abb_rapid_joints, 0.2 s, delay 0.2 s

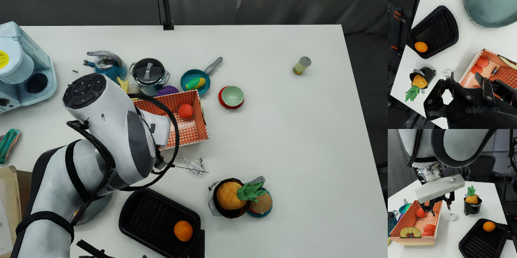R joints 20 20 -9 -109 -4 123 72, 581 95 151, -10 -13 -99, 84 52 -16, 67. Camera 450 0 782, 29 -3 -96, -11 -99 0
MoveAbsJ [20.2,20.4,-9.4,-109.4,-4.2,122.6,72.3], vmax, fine, tool0;
g_MoveTo 67.0;

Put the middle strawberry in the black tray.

MoveAbsJ [17.3,44.5,-6.2,-75.1,-7.3,107.3,48.7], vmax, fine, tool0;
g_MoveTo 66.7;
